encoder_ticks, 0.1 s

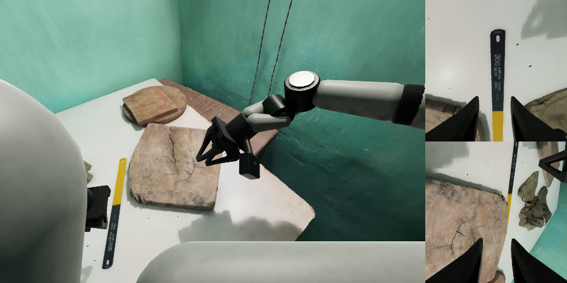R joints -58 40 -68 -104 -41 -49 -23, 370 76 168, -20 71 -67, -18 65 74, 28. L joints -58 104 -79 -131 -60 -46 -37, 244 305 101, -3 -1 -100, -17 99 0, 31. Torso joints 520. Base. Camera 63 60 546, 69 0 -72, 0 -100 0
1382,2497,1274,863,1584,1494,1782,28,1391,3227,1150,560,1361,1522,1632,31,520,0,0,2048

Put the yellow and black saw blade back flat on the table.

done
